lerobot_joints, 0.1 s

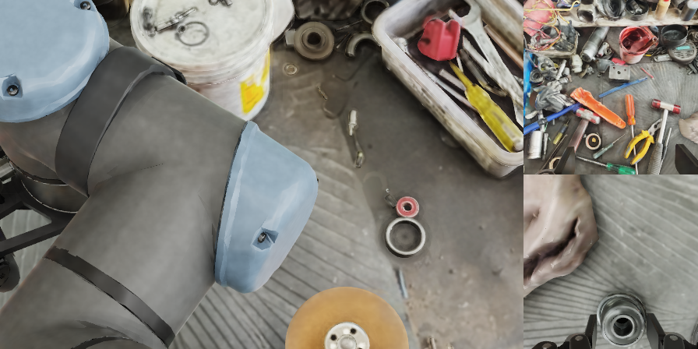R joints -50 -118 -100 -52 90 -64, 550 -17 37, -1 0 -100, 97 24 -1, 48. L joints -44 -52 -110 -87 69 41, 372 359 427, 49 -1 -87, 0 -100 1, 88. Camera 283 -62 771, 37 -10 -92, -28 -96 -1
{"right_j1.pos": -50.0, "right_j2.pos": -117.8, "right_j3.pos": -100.1, "right_j4.pos": -52.5, "right_j5.pos": 90.3, "right_j6.pos": -64.3, "right_grip.pos": 54, "left_j1.pos": -44.1, "left_j2.pos": -52.5, "left_j3.pos": -110.0, "left_j4.pos": -86.6, "left_j5.pos": 69.4, "left_j6.pos": 41.1, "left_grip.pos": 100}

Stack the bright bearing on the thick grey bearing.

{"right_j1.pos": -50.4, "right_j2.pos": -116.7, "right_j3.pos": -96.8, "right_j4.pos": -56.6, "right_j5.pos": 90.1, "right_j6.pos": -60.1, "right_grip.pos": 63, "left_j1.pos": -44.1, "left_j2.pos": -52.5, "left_j3.pos": -110.0, "left_j4.pos": -86.6, "left_j5.pos": 69.4, "left_j6.pos": 41.1, "left_grip.pos": 100}
